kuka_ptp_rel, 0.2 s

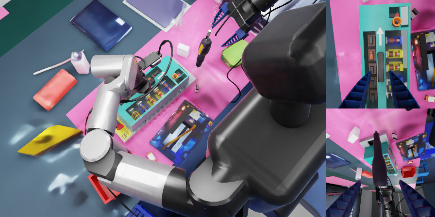R joints -50 -110 72 -116 -152 34 2, 322 -262 271, 26 59 -77, -92 40 0, 79. L joints -70 38 -63 -77 -96 -69 -46, 421 23 159, -2 -34 -94, -100 5 0, 36. Camera 62 298 1150, 23 -24 -94, -73 -69 0

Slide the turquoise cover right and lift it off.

R: PTP_REL {A1 0.01, A2 0.04, A3 0.01, A4 -0.04, A5 0.08, A6 0.01, A7 0.19}
R: GRIP(80.2)
L: PTP_REL {A1 0.74, A2 -1.43, A3 -0.68, A4 1.62, A5 -0.87, A6 1.30, A7 0.51}
L: GRIP(36.0)
